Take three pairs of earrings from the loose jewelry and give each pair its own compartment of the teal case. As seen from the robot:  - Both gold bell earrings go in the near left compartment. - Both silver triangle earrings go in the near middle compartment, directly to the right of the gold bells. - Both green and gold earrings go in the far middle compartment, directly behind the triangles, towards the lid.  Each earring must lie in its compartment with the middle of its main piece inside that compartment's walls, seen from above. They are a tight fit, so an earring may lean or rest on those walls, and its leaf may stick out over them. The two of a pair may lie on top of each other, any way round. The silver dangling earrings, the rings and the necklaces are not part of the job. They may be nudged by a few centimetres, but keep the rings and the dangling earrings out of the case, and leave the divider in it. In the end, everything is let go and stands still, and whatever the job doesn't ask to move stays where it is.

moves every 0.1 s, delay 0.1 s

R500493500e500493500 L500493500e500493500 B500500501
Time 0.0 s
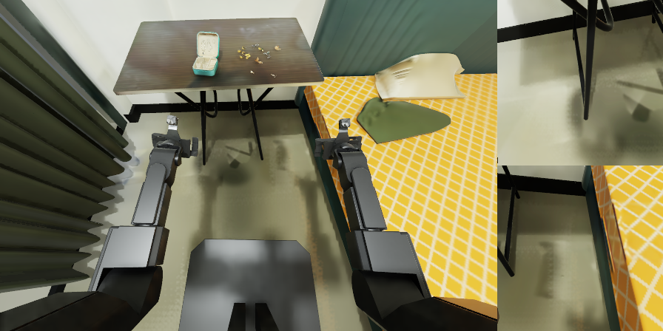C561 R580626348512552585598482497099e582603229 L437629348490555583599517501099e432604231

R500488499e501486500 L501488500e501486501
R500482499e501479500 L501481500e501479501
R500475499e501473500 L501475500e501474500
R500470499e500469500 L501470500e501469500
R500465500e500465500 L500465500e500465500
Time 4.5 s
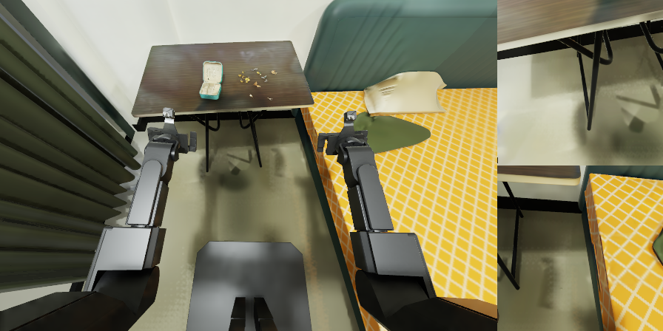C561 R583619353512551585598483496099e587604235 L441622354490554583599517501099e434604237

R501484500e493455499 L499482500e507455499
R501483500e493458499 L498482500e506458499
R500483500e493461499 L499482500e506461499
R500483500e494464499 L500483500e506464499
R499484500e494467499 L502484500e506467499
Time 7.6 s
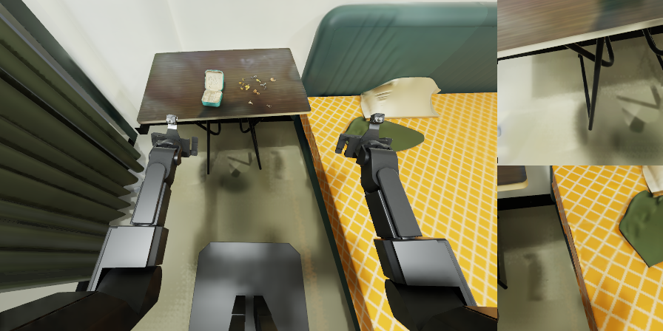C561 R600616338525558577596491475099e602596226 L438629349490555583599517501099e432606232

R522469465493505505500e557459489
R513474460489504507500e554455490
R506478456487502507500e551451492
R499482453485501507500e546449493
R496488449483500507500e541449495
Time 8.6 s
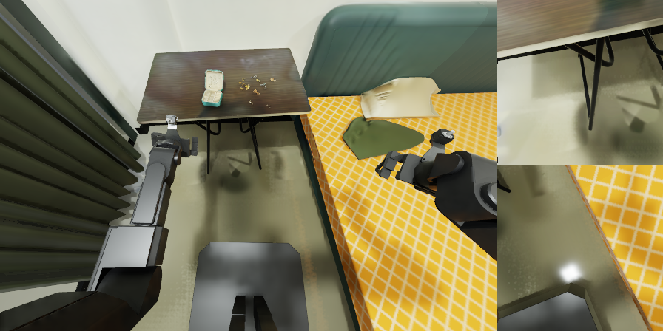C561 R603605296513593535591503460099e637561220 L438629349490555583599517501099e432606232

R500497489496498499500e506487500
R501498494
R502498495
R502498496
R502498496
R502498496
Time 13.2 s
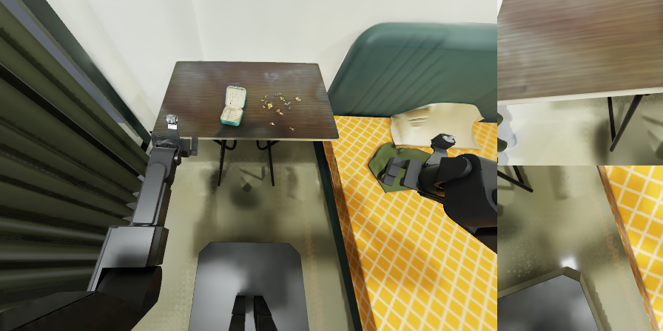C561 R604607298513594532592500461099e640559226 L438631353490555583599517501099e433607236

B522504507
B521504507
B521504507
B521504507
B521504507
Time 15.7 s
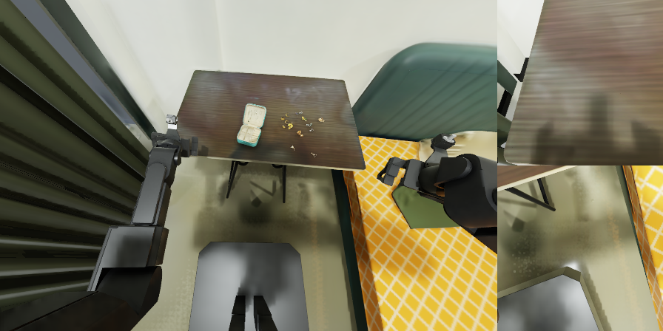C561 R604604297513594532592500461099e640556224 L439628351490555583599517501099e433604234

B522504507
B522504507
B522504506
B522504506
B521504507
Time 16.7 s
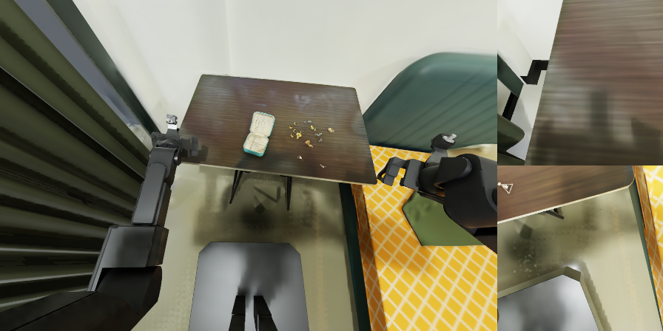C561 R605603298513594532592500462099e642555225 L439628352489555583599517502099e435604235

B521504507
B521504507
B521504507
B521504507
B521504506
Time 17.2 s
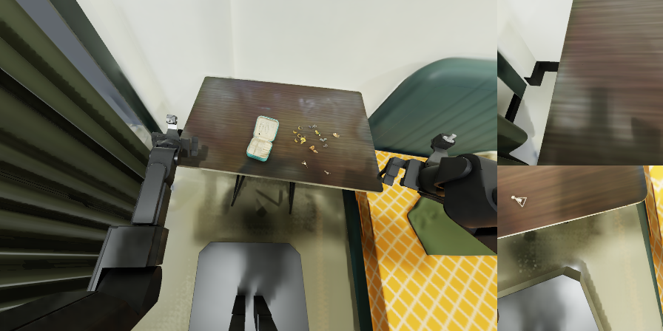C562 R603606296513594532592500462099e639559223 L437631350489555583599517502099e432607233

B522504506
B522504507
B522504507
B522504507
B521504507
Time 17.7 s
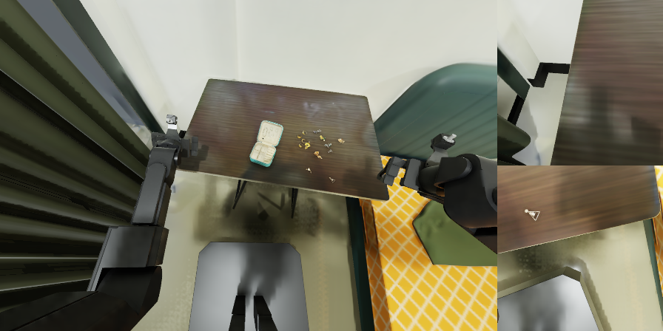C561 R603606296513594532592500461099e639558223 L438630352490555583599517501099e432606235

B521504506
B521504506
B521504507
B521504507
B521503507
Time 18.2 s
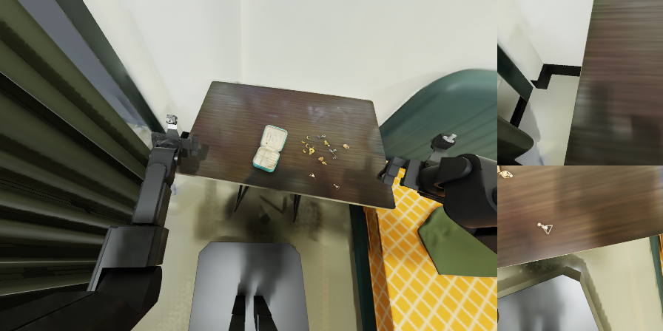C561 R605603298513594532593500462099e641555225 L439627351489555583599517502099e435604234

B521503507
B521503507
B522504507
B522504507
B522504506
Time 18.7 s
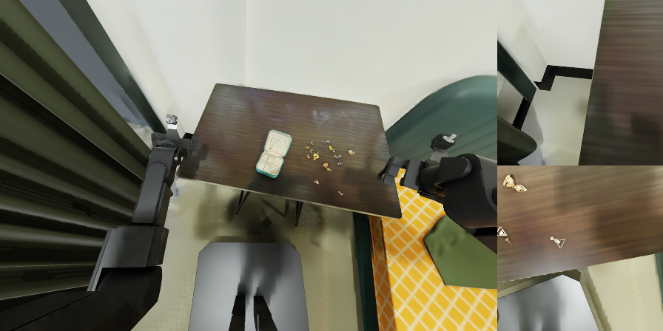C561 R602608297513594532592500461099e638561224 L437633352490555583599517501099e432609234

B522504506
B521504507
B521504507
B521504507
B521504507
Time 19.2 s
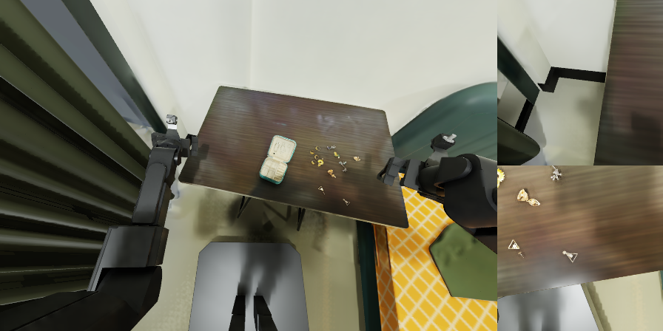C561 R602600295513594532592500461099e638552222 L437624350490555583599517501099e431601233

B521504506
B521504507
B521504507
B522503507
B522503507
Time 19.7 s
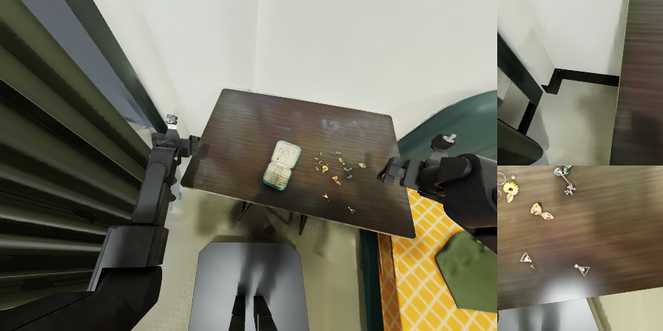C561 R603607296513594532592500461099e639559223 L438632352490555583599517501099e432608235

B522503506
B522504506
B521504507
B521504507
B521504507
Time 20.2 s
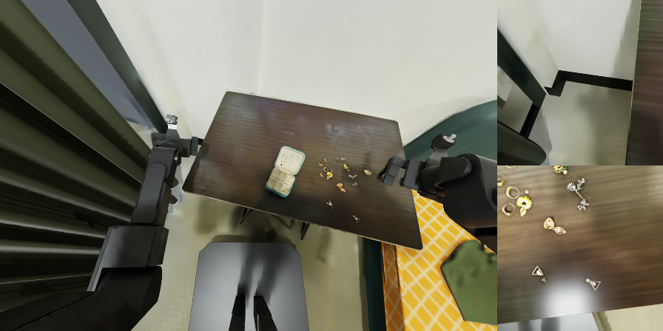C561 R605609296513594532592500461099e640561223 L440634353490555583599517500099e433610236

B521504507
B521504507
B521504507
B522503507
B522503507
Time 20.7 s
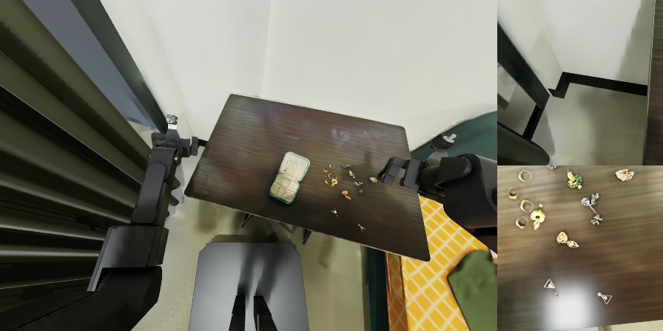C562 R607605300513594532592500461099e642557227 L442630356491555583599517500099e435606239

B522503507
B522504506
B521504506
B516503505
B511502503
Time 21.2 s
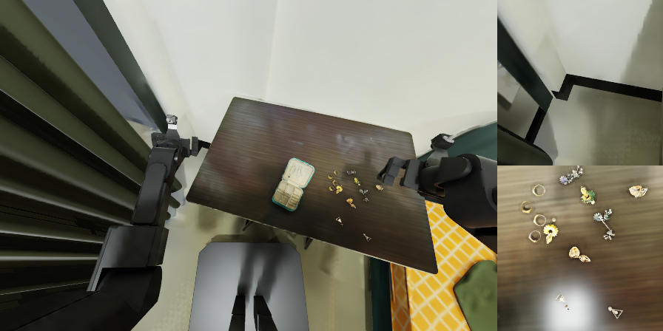C561 R608605295513594532592500461099e645557222 L443629351490555583599517501099e438606233

B507501501
hold
hold
hold
hold
R503506504496494501460
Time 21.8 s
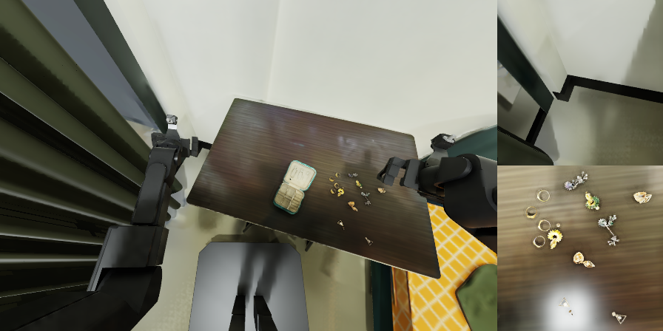C561 R598610296513594532592500462099e635561223 L433634350490555583599517501099e428610233

R505512507492488501460
R519523516492489499460
R524530523491489499477
R528541527490490498493e500497523
R529549528490489499500e497502529
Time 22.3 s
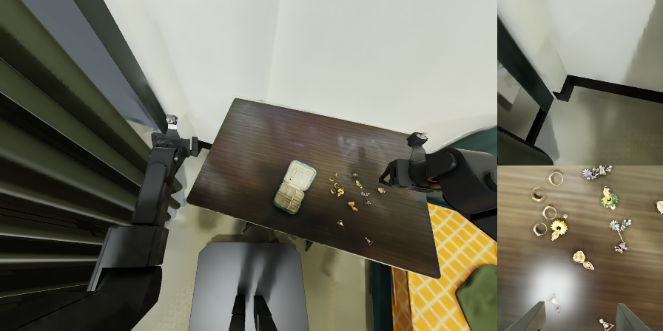C561 R600621303502598521599501489041e635561228 L433634350490555583599517501099e428610233

R531554526489489498500
R531556525489491499500
R518560520489490500500
R513562514488490500500
R508554506491494500500
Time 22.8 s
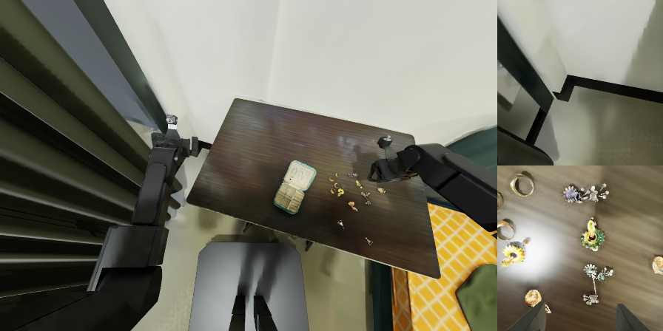C561 R609646314499600505598500517041e631565241 L433634350490555583599517501099e428610233

R506546503495500500500
R502532498497501500500
R499522499
R496510501
R495506502
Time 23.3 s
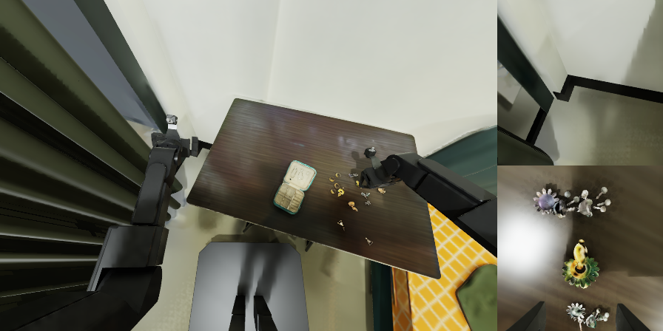C561 R612658314500600501599500517041e626571247 L433634350490555583599517501099e428610233

R494504503
R494503503
R494503502
R494504502
R495503501
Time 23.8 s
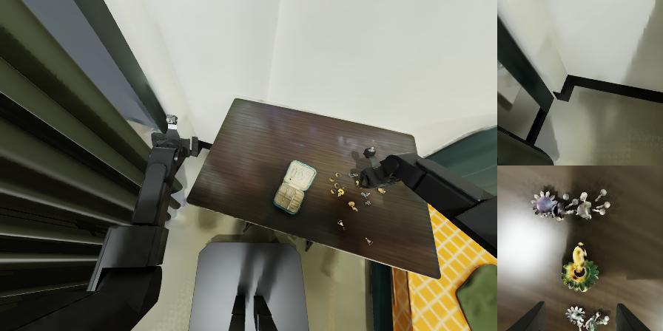C561 R611659314500600501599500517041e626572247 L433634350490555583599517501099e428610233

R498501501
hold
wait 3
R501504503
R502510505
R501509503
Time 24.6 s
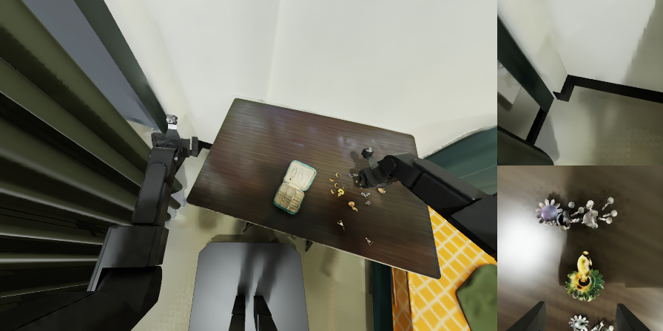C561 R611661316500600501598500518041e625573248 L433634350490555583599517501099e428610233

R501506499
R502503499
R501503499
R499504500
R499504500
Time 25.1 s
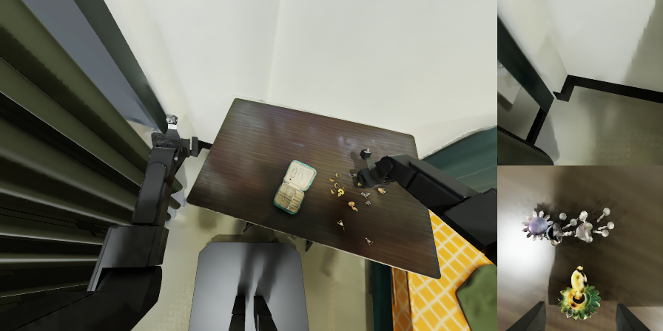C561 R612664316500600501598500517041e623574250 L433634350490555583599517501099e428610233

R500503500
R500502499
R500502500
R499503500
R499503499
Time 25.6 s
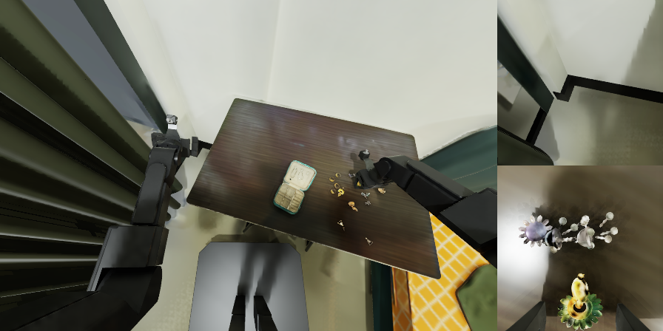C561 R612665316500600501598500517041e623575250 L433634350490555583599517501099e428610233

R499503499
R499503499
R499504499
R499504499500500500495
R499504499500500500495
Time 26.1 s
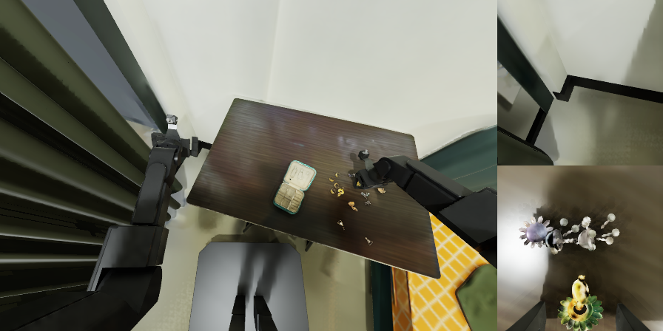C561 R612665316500600501598500518039e622575251 L433634350490555583599517501099e428610233

R499504498499500500495
R499504497499500500495
R499504496499500500495
R499503495499500500495
R499502496499500500495
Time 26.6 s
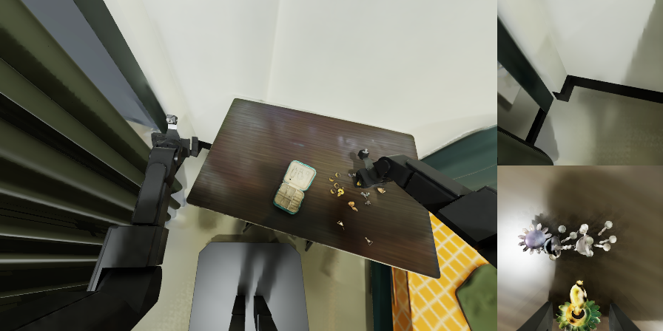C561 R611665317499600501598500518032e622575251 L433634350490555583599517501099e428610233

R499502496499500500495
R500502496499500500495
R500502496499500500495
R500502496499500500495
R500502496499500500495
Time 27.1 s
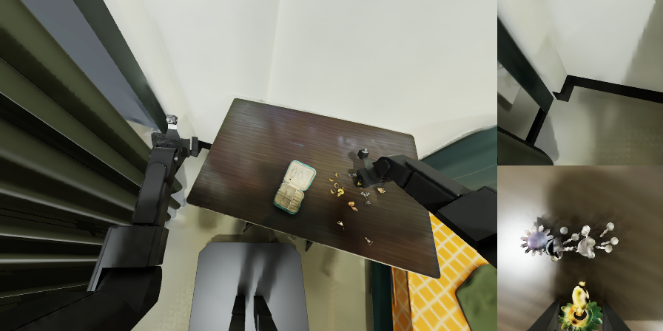C561 R611665317499600501598501518024e622575251 L433634350490555583599517501099e428610233

R500502496499500500495
R500502496499500500495
R500502496499500500509
R500502496
R500502496
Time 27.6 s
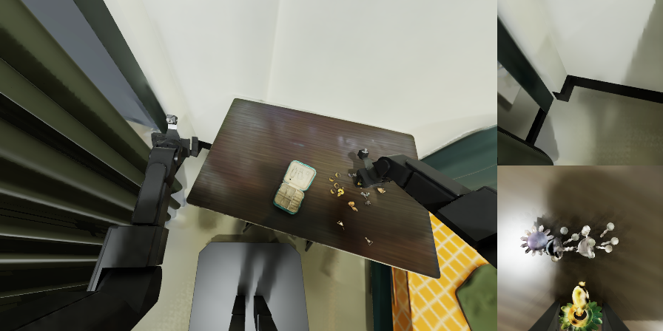C561 R611665317499600501598501518024e622575251 L433634350490555583599517501099e428610233

R500502496
R500502496
R500493496
R500484496
R498465498502504500500
R498447503505508500500
R484438505509509499500
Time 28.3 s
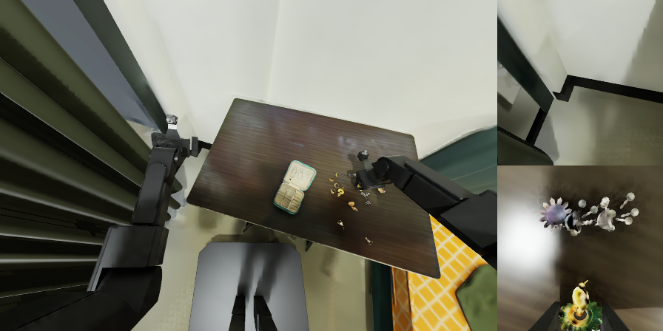C561 R609660313500600497600500510024e623575248 L433634350490555583599517501099e428610233

R466439505510510499500
R439460497508507502500
R431476496509506502500
R423487494508507503500
R420490491507508504500e475526511
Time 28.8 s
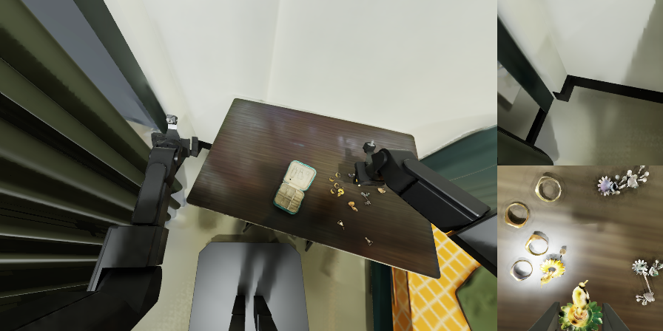C561 R590646311506600507599495485024e621578243 L433634350490555583599517501099e428610233

R423490490506508503500e473523518
R427488492506506502500
R425485499508507504500
R426487496508508503500
R429491494507509502500e456516535
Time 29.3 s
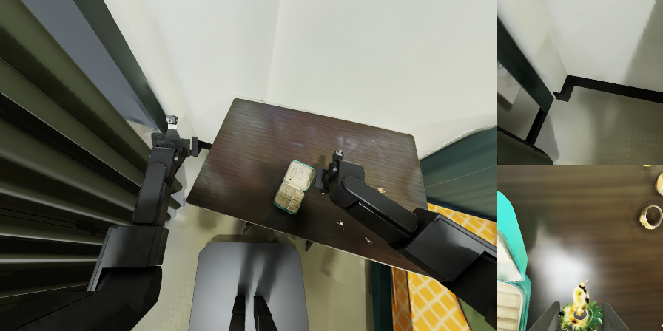C561 R557646303510599513593496464024e604592250 L433634350490555583599517501099e428610233

R431494495506509503500e453511540
R453505501505505501500
R474519503504504501500
R497523499500505500500
R504519495497504501500
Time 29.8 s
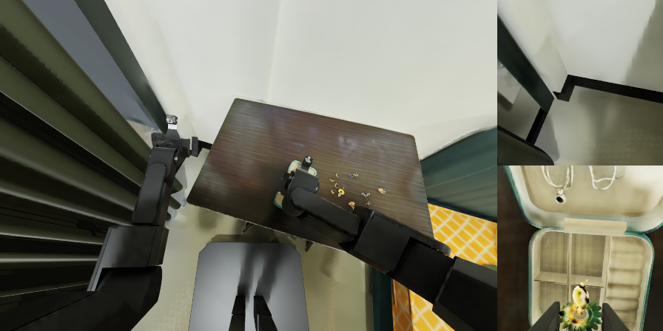C561 R535653300509598518589500455024e586601256 L433634350490555583599517501099e428610233

R506504505
R504496507501503501500
R501495505e499500498
R501495505
R502496504
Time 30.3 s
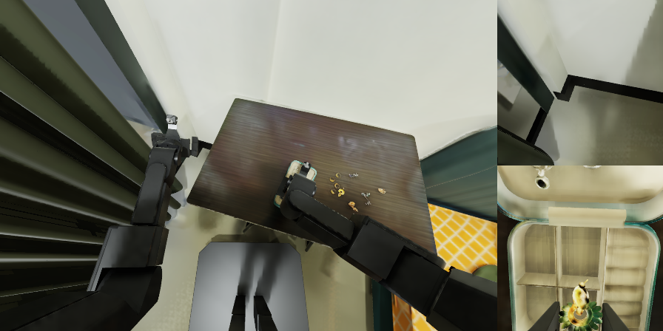C561 R536654301510598518589500453024e584604251 L433634350490555583599517501099e428610233

R503496503
R503496503
R502496503
R502497502
R502498502
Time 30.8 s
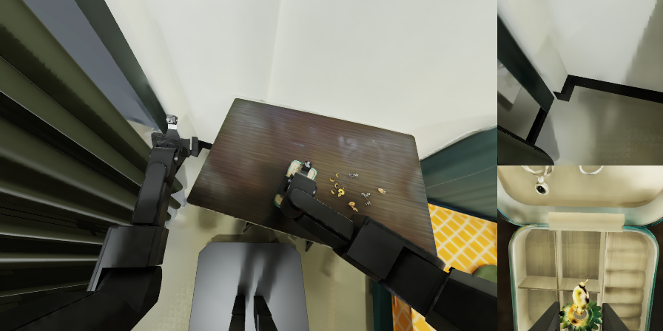C561 R537654301509598518588500453024e584604251 L433634350490555583599517501099e428610233

R501498501
R500498500
R500498501
R500498501
R500498501
R500498500
R500498500
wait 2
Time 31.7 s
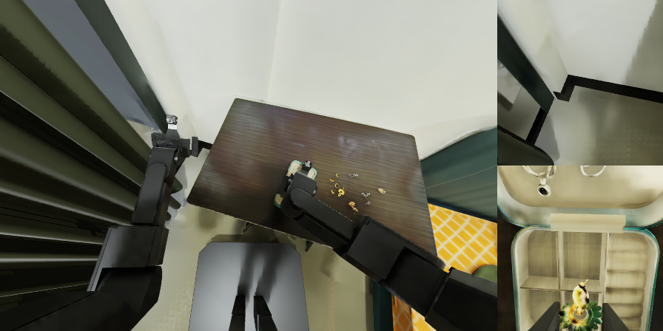C561 R536654301509598518588501453024e584604251 L433634350490555583599517501099e428610233

hold
R502500503
R503501505
R505502507
R505503507
R506504506e495503495
R507505506e494503494
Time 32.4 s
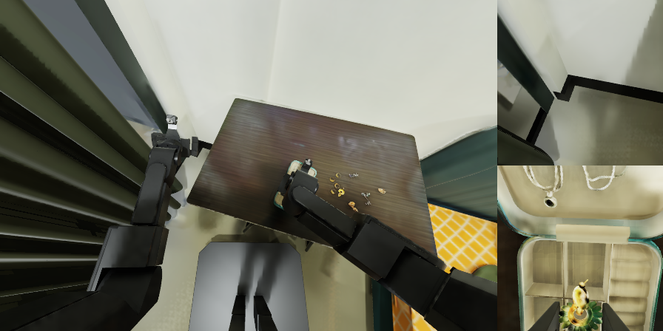C561 R538653305508598520589502454024e584604250 L433634350490555583599517501099e428610233

R504509502499503499500
R497514495
R494514493
R497511494
R497507496
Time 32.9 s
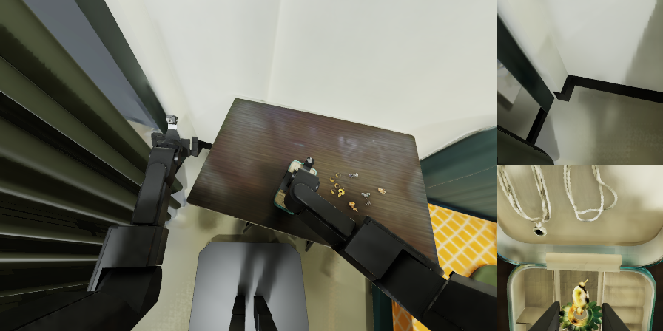C561 R540656306510597520588501453024e583605248 L433634350490555583599517501099e428610233

R496505496
R496505496e493503495
R496504497e493503495
R496505495
R497503497
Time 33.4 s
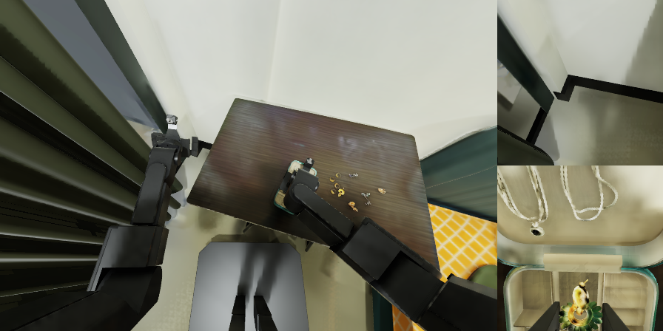C561 R539657306509598519588501452024e582606247 L433634350490555583599517501099e428610233

R499501498
hold
hold
hold
hold
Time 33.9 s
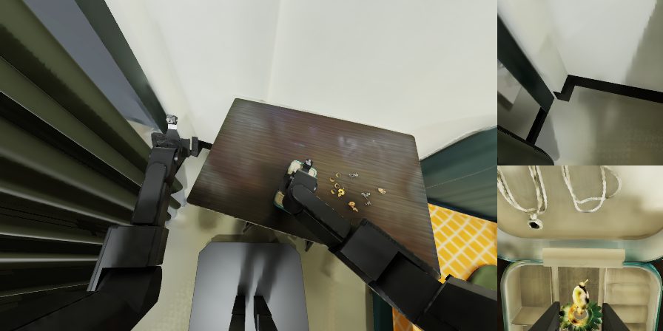C561 R539658305510598519588501452024e581606246 L433634350490555583599517501099e428610233

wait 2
R499499501
R498499501500501500500
R498499501
R499498501
R501498502
R501498502
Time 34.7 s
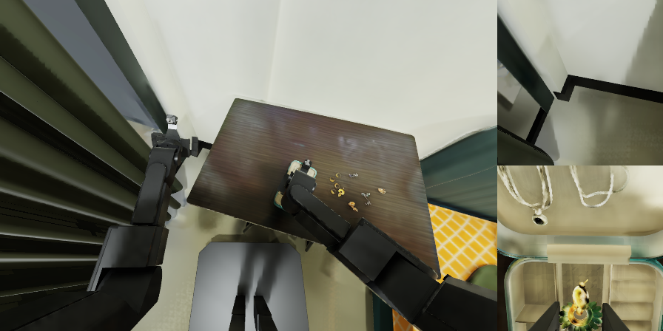C561 R538658305510598518588501452024e581607246 L433634350490555583599517501099e428610233

R501498502
R501498502
R501499501
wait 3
R501499501500500500514
R501499500500500500507
hold
Re498501496
Re498501497
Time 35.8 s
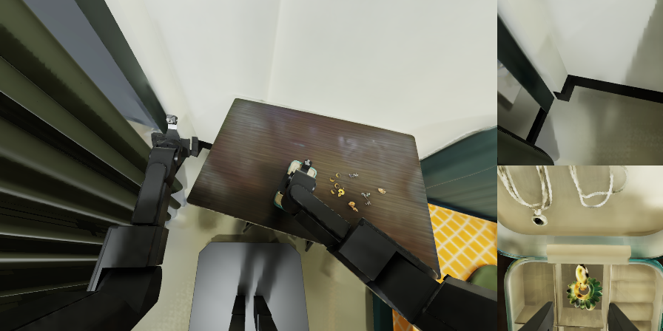C561 R539657306510598519588500452031e581607246 L433634350490555583599517501099e428610233

hold
R496502496
R497501497
R497500498
R498499499
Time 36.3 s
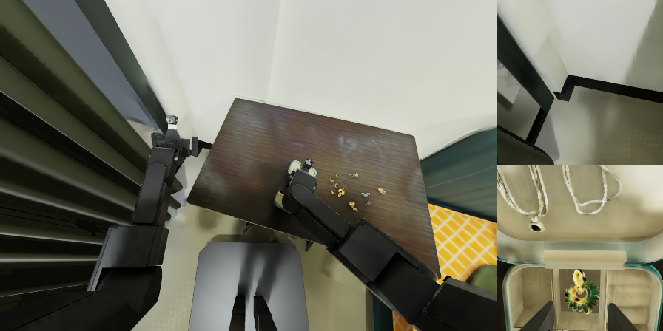C561 R539658305510598519587501451031e580607246 L433634350490555583599517501099e428610233

hold
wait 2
R501490500
R502481499
R511475498500490500505
R525470500500481499505
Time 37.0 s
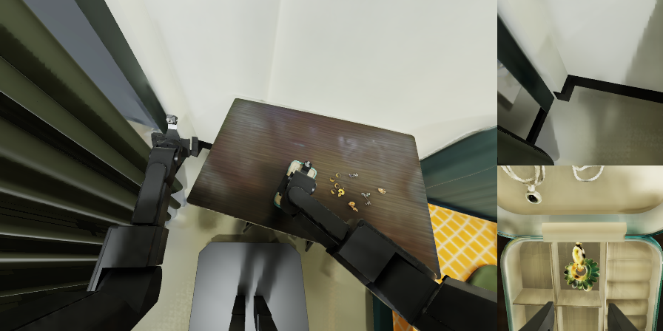C561 R536655302507599514589500455032e585604246 L433634350490555583599517501099e428610233

R544476494500477498500
R546482488499475499500
R546487482498477499500e562461488
R548492478497477499500e560456487
R550491480498475497500
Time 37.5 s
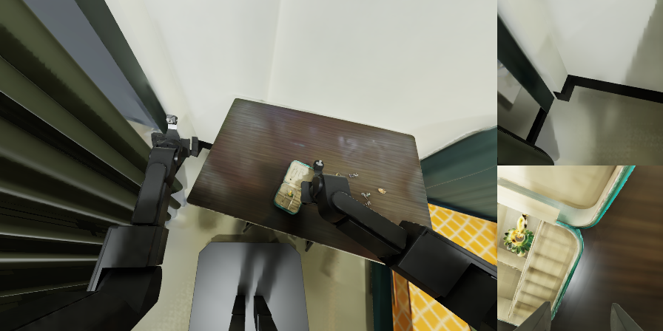C561 R558645292501599511600499497035e612586239 L436630348490555583599517501099e431606230

R548493477497476498500
R547494476496477498500
R550493479496477497500
R548498482496477498500
R546505481496477497500
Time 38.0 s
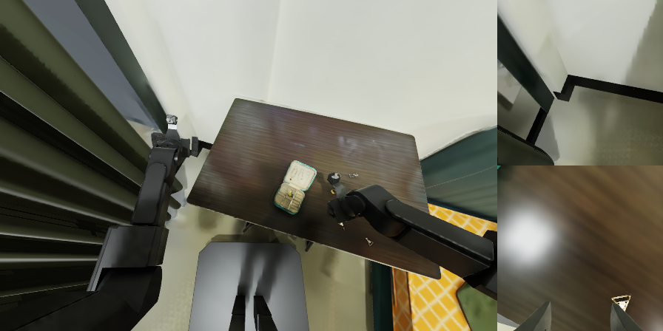C561 R576645281496600505591501542035e631568234 L436630348490555583599517501099e431606230

R536520486496485496500
R525530491496491496500
R513526498498496497500
R504518501
R500506505
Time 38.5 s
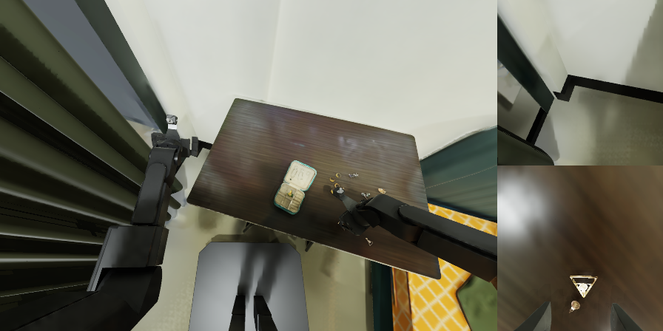C561 R586656275499600499583501556035e635562233 L436630348490555583599517501099e431606230

R502500506
R502498506
R501497506
R501497506
R501497506
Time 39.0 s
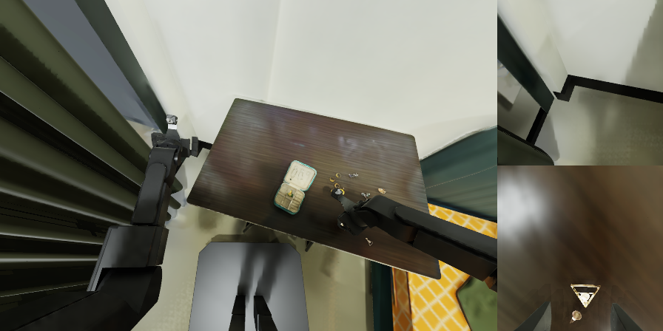C561 R586657275499600499583501556035e634563234 L436630348490555583599517501099e431606230

R501497504
R501498502
hold
R501498501
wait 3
R500502499500501500500
R499504499500502500500
R499508498
